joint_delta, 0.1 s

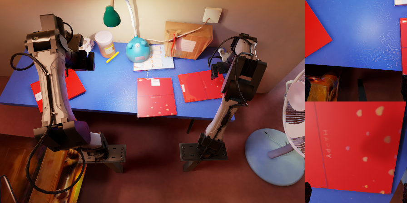R joints -22 114 92 -67 -6 -28, 359 -358 92, 5 9 -99, 9 -99 -9, 94. L joints 12 78 98 -85 7 10, 273 271 309, 43 -2 -90, -1 -100 2, 94. Camera -197 2 884, 47 -1 -88, -2 -100 0

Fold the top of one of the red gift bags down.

R487607587483511472500
